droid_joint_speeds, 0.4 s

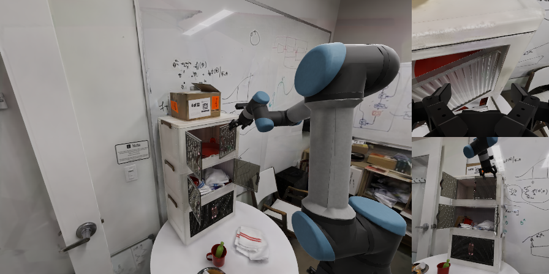R joints -204 -79 107 -162 -79 -11, 684 -105 753, 70 -10 -71, -14 -99 0, 85. Camera -73 581 1016, 82 -49 -30, -52 -85 -1

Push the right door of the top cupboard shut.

[0.14, 0.10, -0.11, -0.02, -0.28, 0.29, 0.00]
